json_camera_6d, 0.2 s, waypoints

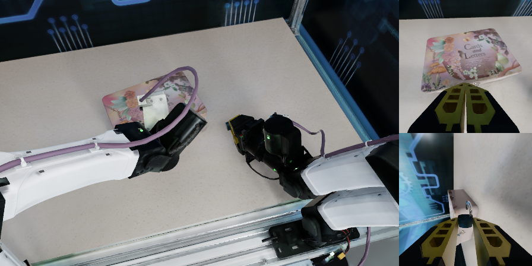R 88 -17 752, -52 -45 73, 24 75 62, 23. L -102 -11 697, -20 -29 94, 97 -21 14, 0. Camera 702, 0 -54 -84
{"right": {"position": [0.088, -0.017, 0.752], "rotation": [0.823, -0.495, 0.279, 0.237, 0.746, 0.623], "gripper": 0.023}, "left": {"position": [-0.102, -0.011, 0.697], "rotation": [-0.154, -0.936, -0.317, 0.969, -0.206, 0.139], "gripper": 0.000}}

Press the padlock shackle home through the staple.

{"right": {"position": [0.058, -0.003, 0.755], "rotation": [0.823, -0.496, 0.278, 0.239, 0.745, 0.623], "gripper": 0.000}, "left": {"position": [-0.117, -0.015, 0.700], "rotation": [0.035, -0.999, -0.021, 0.999, 0.035, 0.018], "gripper": 0.000}}
